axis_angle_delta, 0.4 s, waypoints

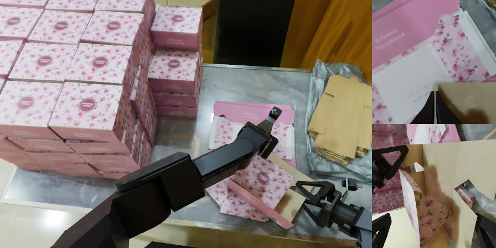R 342 -258 71, 49 77 -41, -23 -34 -91, 99. L 496 -141 68, 41 -26 -88, -53 -85 0, 2. Camera 132 -3 834, 46 12 -88, 14 -99 -6

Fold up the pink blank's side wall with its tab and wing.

right position: 0.5 1.3 2.7; rotation: 0.08 -0.98 0.18 0.5; gripper: 10.0
left position: -0.3 -0.6 0.2; rotation: -0.72 0.43 -0.54 0.7; gripper: 0.0
